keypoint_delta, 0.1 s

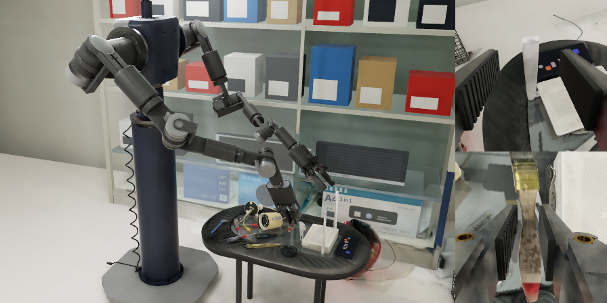R 250 863 1599, 35 90 27, 87 -21 -44, 17. L 392 754 1678, 60 57 -56, -68 1 -73, 49. Camera 947, 0 34 94, 100 0 0

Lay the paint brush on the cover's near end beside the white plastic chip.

R496496511513497491488503504 L500500500497500497503500503
